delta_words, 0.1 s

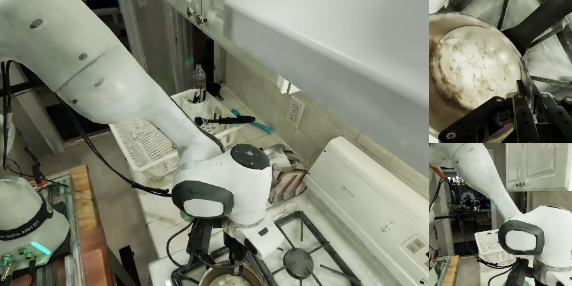R 50 633 220, -4 98 -17, 11 17 98, 6. Camera 712, 0 69 72, 100 0 0

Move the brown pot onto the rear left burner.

R right 23 up 29 away 10 tipnear 1 ccw 14 tipright 1 close 5
